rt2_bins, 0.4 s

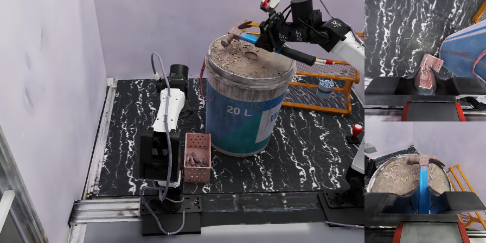R 326 4 427, 71 63 -32, 71 -64 30, 25. L 235 267 183, 62 1 -79, 32 -92 23, 31. Camera -738 297 997, 76 -3 -65, -4 -100 0

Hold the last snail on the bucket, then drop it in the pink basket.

0 130 129 105 145 152 118 255 128 128 126 128 130 128 167
